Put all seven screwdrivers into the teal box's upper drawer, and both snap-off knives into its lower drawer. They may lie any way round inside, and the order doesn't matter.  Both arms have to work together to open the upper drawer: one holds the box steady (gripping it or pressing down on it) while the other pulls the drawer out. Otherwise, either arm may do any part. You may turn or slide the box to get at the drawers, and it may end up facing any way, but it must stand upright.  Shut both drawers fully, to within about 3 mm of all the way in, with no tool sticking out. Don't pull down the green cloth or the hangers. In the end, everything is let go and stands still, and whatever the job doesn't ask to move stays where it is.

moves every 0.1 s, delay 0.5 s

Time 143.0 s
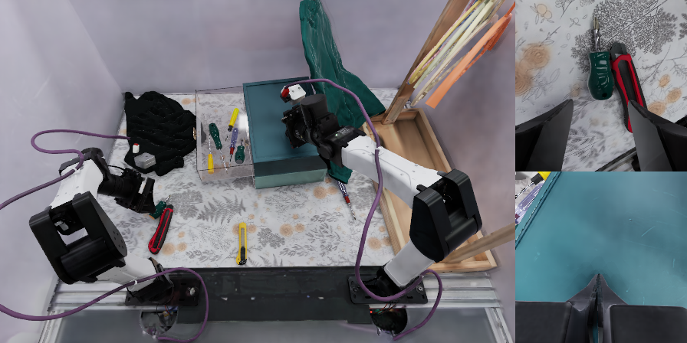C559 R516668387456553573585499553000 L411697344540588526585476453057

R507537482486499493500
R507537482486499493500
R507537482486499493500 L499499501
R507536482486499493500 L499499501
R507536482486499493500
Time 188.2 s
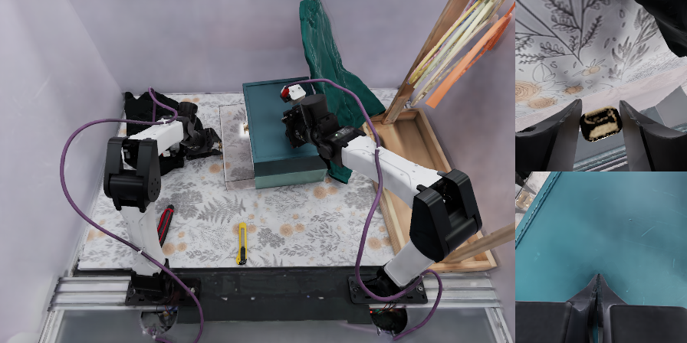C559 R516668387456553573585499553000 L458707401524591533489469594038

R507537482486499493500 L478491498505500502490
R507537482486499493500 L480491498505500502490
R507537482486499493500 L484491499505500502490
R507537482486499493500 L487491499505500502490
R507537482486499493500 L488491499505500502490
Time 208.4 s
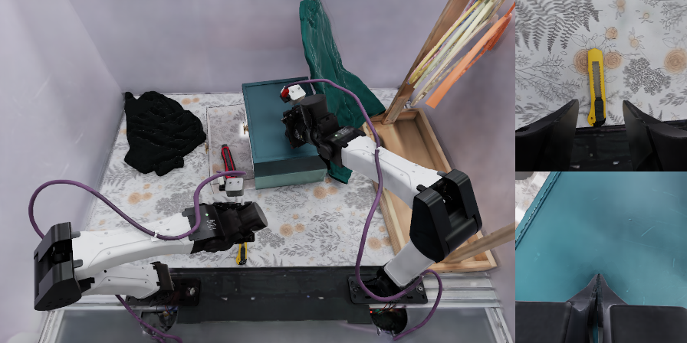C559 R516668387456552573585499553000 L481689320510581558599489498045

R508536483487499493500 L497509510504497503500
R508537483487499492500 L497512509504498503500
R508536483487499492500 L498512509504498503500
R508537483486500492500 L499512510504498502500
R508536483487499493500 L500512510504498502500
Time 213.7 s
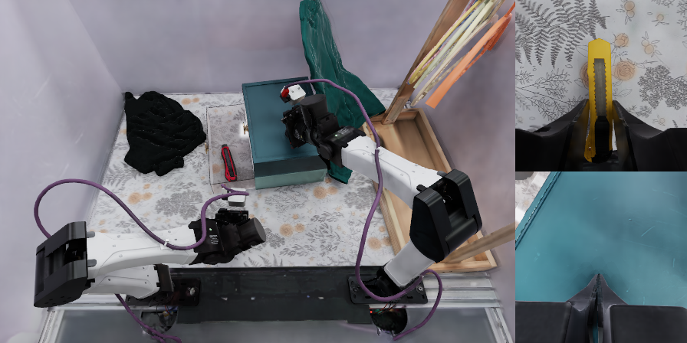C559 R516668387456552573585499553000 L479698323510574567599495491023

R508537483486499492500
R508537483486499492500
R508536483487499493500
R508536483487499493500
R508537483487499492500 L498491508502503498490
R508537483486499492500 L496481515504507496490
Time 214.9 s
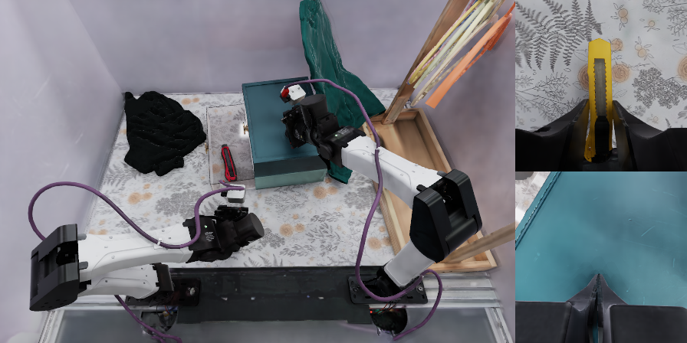C559 R516668387456552573585499553000 L479694325514573567599491489023

R508537483486499492500 L510481544500503493490
R508536483487499492500 L510483546499499493490
R508537483487499492500 L509485547498496493490
R508536483487499493500 L508487548498494493490
R508537483486499493500 L506489548497493493490
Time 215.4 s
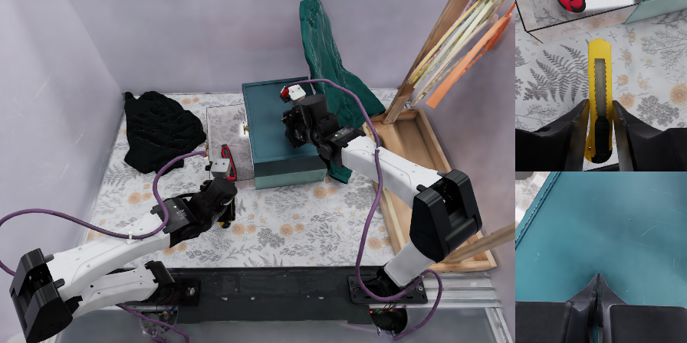C559 R516668387456552573585499553000 L473684339521570568598484486023

R508537483486499492500 L504491548497491493490
R508537483487499492500 L503492547496490494490
R508536483487499493500 L501496546497488495490
R508536483487500493500 L499499545497487495490
R508537483487499492500 L497502544498487496490
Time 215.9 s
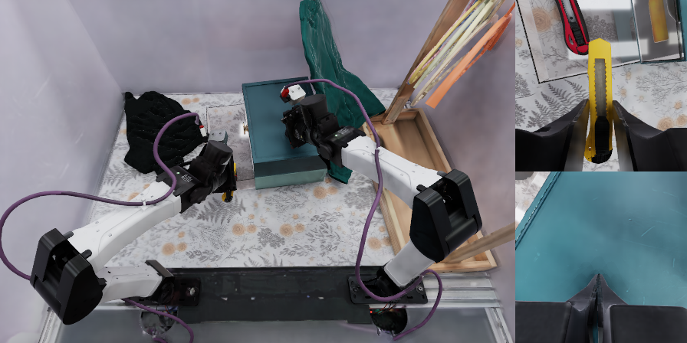C559 R516668387456552573585499553000 L474679356519572567598479495023

R508537483487499492500 L493516536500490503490
R508537483487499492500 L490529528503494509490
R508536483487499493500 L488536521505497513490
R508537483487499493500 L489540517503501515490
R508536483487499492500 L490542511500504517490
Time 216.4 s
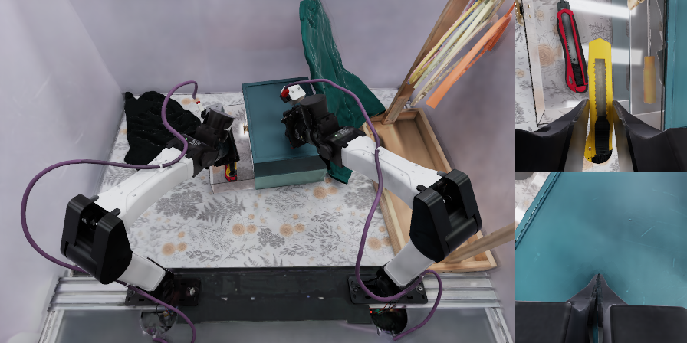C559 R516668387456552573585499553000 L474676375512573567596474511023

R508537483486499492500 L492538508498505515490
R508536483487499493500 L493535505498505512490
R508536483487499493500 L495530502499504508490
R508537483486499492500 L497527502500504506490
R508537483486499492500 L498526501500503505490
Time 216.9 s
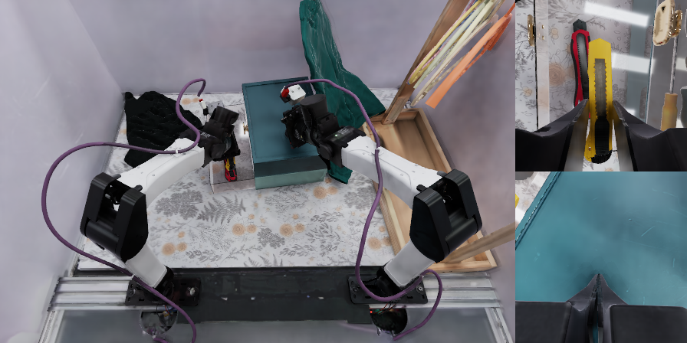C559 R516668387456552573585499553000 L471684383501574567597484517023

R508537483486499493500 L499524502501502504490
R508536483487499493500 L498523501501502504490
R508537483487499492500 L498521500501502503490
R508536483487499492500 L498520500500502503490
R508537483487500493500 L499520500500502503490
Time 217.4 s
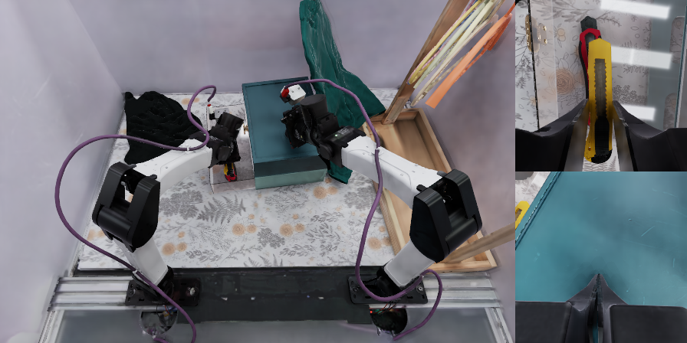C559 R516668387456552573585499553000 L469693384495576564599494514023

R508537483487500493500 L499519500500502503490
R508537483486499492500 L499517500500502503490
R508537483486499492500 L498514499500501503490
R508537483486499492500 L498513499
R508537483487499493500 L498512499
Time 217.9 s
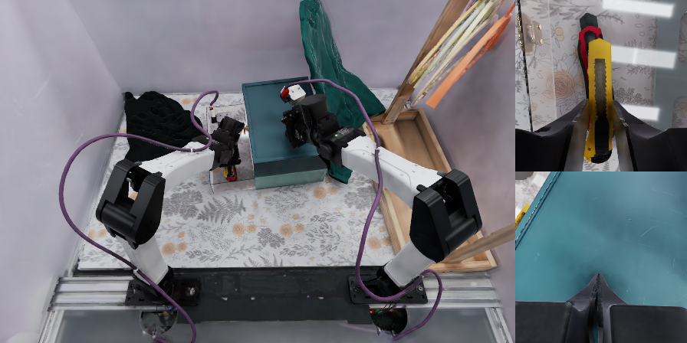C559 R516668387456552573585499553000 L469697385495576564599496513023

R508537483487499492500 L499512499
R508536483487499493500 L499511498
R508537483486499493500 L499507499
R508537483487499492500 L499502500
R508537483486499492500 L500499502
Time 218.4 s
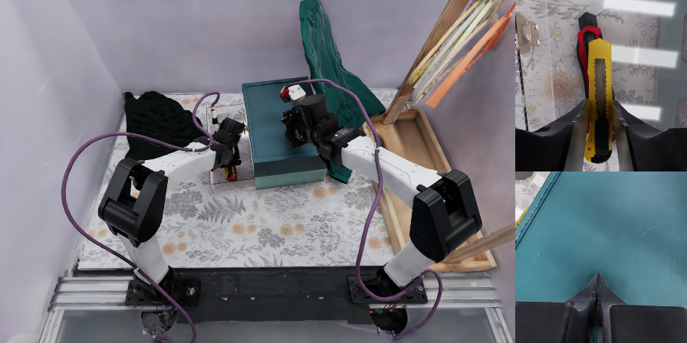C559 R516668387456552573585499553000 L469699385494577564599497512023

R508537483487499492500 L500499501
R508537483486499492500
R508536483487499493500
R508537483487499493500
R508537483487499492500 L499500499500500500514
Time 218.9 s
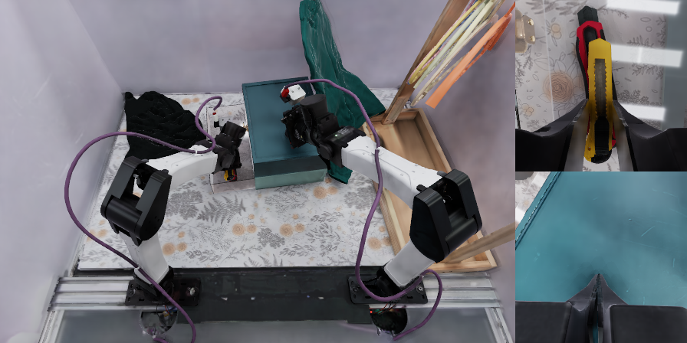C559 R516668387456552573585499553000 L469702385493577564599499511023

R508537483486499492500 L499500499500500500514
R508537483486499492500 L499500499500500500513
R508537483487499493500
R508537483487499493500 L499488500
R508536483487499493500 L499478500500501499500
R508537483487499492500 L493461501502503496500
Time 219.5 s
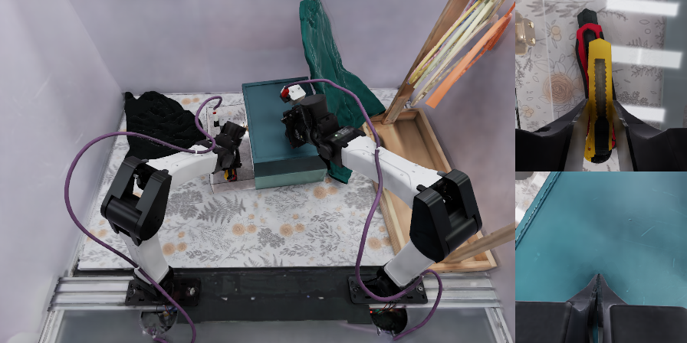C559 R516668387456552573585499553000 L469702385493576564599499511028

R508537483486499492500 L488444503504506493500
R508536483487499492500 L481432507508509487464
R508536483487499493500 L476430509510512483464
R508536483487499493500 L473447507511515481478
R508536483487499492500 L474468503511517481500
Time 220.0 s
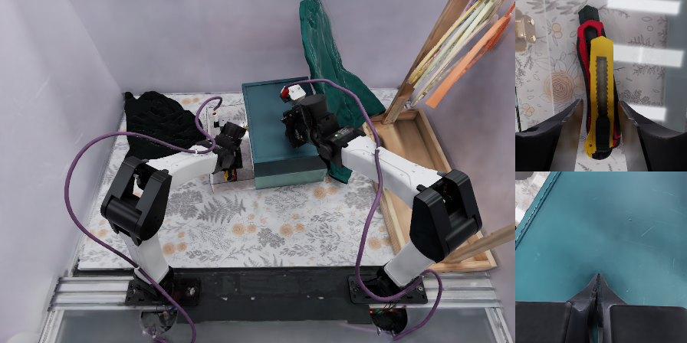C559 R516668387456552573585499553000 L468702384493577563599500511035

R508537483486499492500 L476487499511518479500
R508537483487499492500 L480493501513519477500
R508536483487499493500 L484493505516520476500
R508536483487499493500 L488491508519521475500
R508537483486499492500 L495495509520522477500
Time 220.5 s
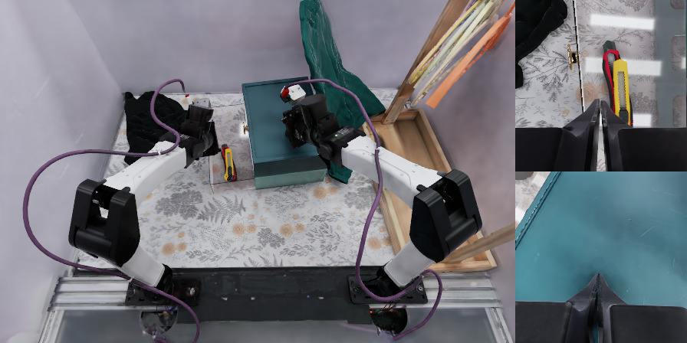C559 R516668387456552573585499553000 L457682387506570572599486505000

R508536483487500492500 L501500509520523480500
R508537483487499492500 L506504508517522485500
R508537483487499493500 L511505506514519489500
R508536483487499493500 L513500505512515492500
R508537483486499492500 L513497505511512494500
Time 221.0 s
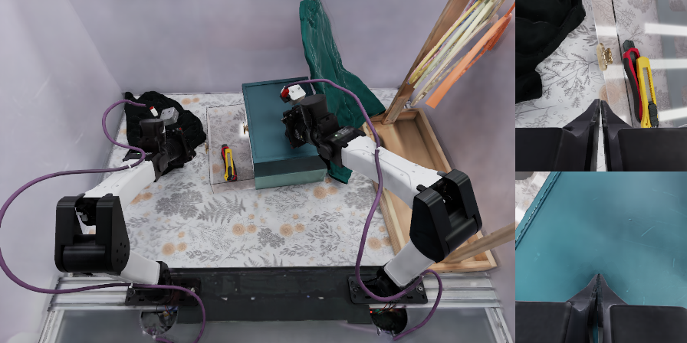C559 R516668387456552573585499553000 L442687386529559575592462493000

R508537483486499492500 L510498503509510495500
R508537483487499492500 L508501502507508496500
R508537483487499492500 L506502501506507496500
R508537483486499493500 L505502501505506497500
R508536483487499493500 L505502500504506497500
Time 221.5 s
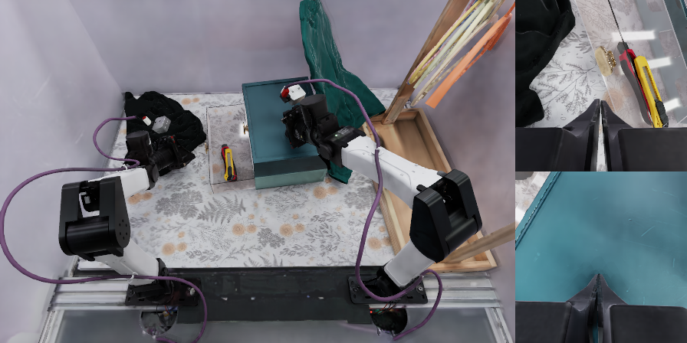C559 R516668387456552573585499553000 L441694388548545576584451476000

R508537483487499492500 L505501500504506497500
R508537483486499492500 L505499499503505497500
R508537483486499492500 L504498498503505497500
R508537483487499492500 L504496498502505497500
R508536483487499493500 L504496498502505497500
